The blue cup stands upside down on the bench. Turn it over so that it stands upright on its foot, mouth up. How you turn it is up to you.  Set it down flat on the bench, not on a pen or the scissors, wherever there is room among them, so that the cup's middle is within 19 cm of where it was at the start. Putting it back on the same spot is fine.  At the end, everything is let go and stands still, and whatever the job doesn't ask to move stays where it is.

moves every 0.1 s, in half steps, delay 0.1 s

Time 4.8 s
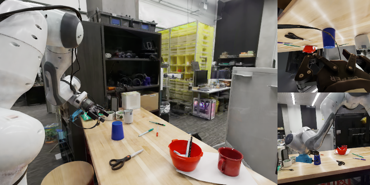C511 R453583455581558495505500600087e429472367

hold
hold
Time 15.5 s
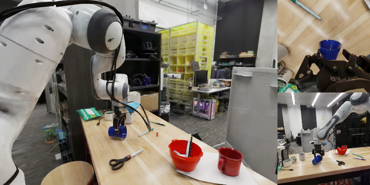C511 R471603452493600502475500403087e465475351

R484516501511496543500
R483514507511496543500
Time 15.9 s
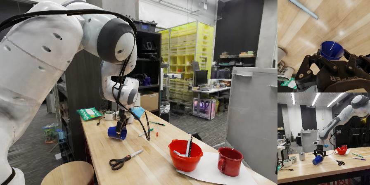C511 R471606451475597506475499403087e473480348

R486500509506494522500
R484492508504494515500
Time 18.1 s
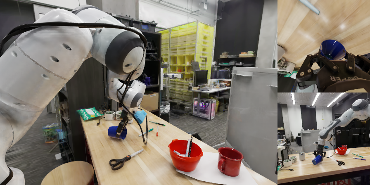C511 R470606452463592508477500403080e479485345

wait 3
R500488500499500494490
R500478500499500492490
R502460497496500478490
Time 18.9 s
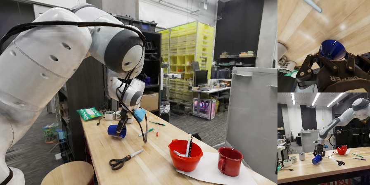C511 R469604453465593509478501402080e477483346

R506440485484502440490
R508448481483502434490
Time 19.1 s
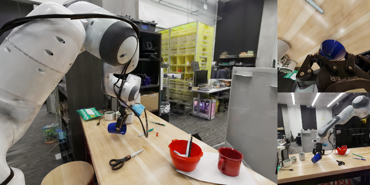C511 R469598454477597505478500402080e471478347

R514454478485502432490
R518462478485502432490
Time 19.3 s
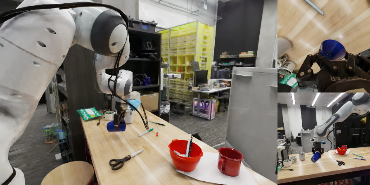C511 R468595454491600501479499402080e464474349

R521468481486504433490
R521474485488504435490
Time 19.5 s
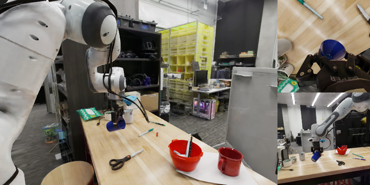C511 R469593453507600497479498402080e457471351

R518476488490504439490
R515478493490502439490
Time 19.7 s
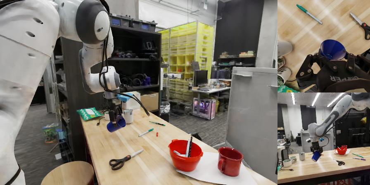C511 R469592453518598494479498402080e454469353

R514478498492502440490
R513480502492502440490
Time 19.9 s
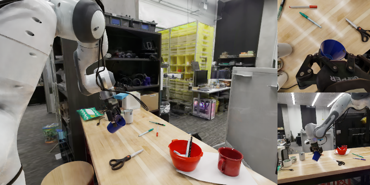C511 R469591452532594490479497402080e450469355

R510482507492502440490
R507492510493502441490
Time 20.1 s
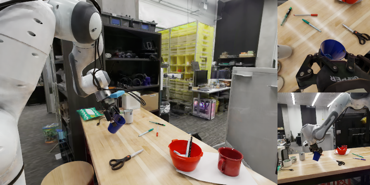C511 R470589451549586486478497402080e446469358

R504502515492500443490
R503518517493500445490
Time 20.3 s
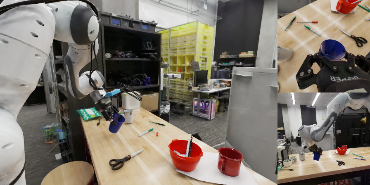C511 R470587451559579485478497403080e444470361

R503528517495500449490
R503530520496500460490
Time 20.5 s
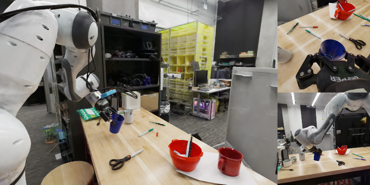C511 R469588450571568482478497403080e441474366

R503530520497500466490
R506526519498500469490
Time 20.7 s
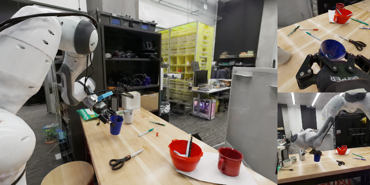C511 R469590450577561481478497403080e440477370

R506524519499500467490
R503524517499500470490
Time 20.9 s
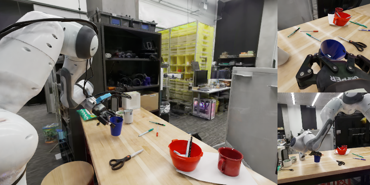C511 R469590451580556480477497403080e439479373

R500522517502500480490
R500516517504498488490
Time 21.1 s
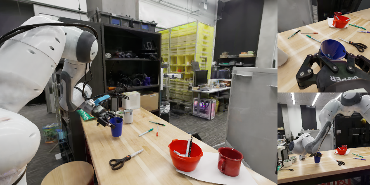C511 R469591451584550479477497403080e438482376

R503510517505498494490
R507504515505498494490
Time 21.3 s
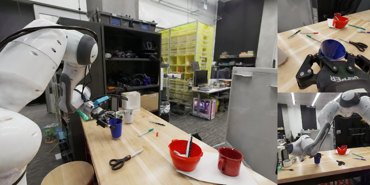C511 R469593451585549479477497403080e438483377

R506504512504498495490
R503504512504498495490
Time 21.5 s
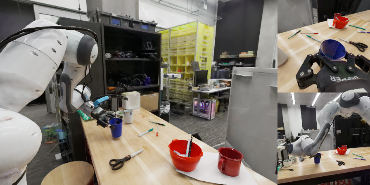C511 R469592452585548479477498403080e437484378

R503506510
R500506507
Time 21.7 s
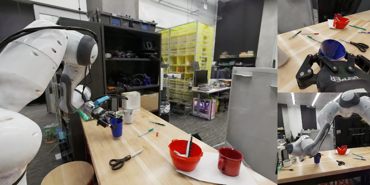C511 R470592452586547479477499403080e437484378

R499504504
hold
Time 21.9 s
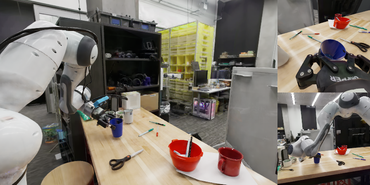C511 R470593453586547480478499403080e437485378

hold
hold
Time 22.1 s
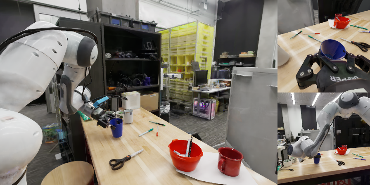C511 R470593453586547480478500403080e437485379

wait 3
R501510498
R501518498
R501524498
R500528500
